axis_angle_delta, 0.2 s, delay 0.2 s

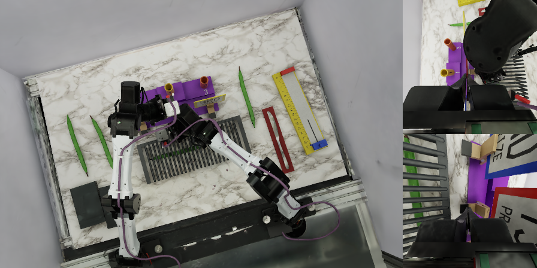R 445 18 54, 31 58 -75, 90 6 42, 0. L 472 25 188, 4 -81 -59, -100 2 -9, 3. Camera 236 -21 1342, 11 -3 -99, -27 -96 0

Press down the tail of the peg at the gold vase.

right position: -0.8 -0.5 -0.6; rotation: 0.36 0.36 0.86 2.1
left position: 0.0 -0.1 -0.6; rotation: 0.78 -0.21 -0.59 0.2; gripper: 0.0
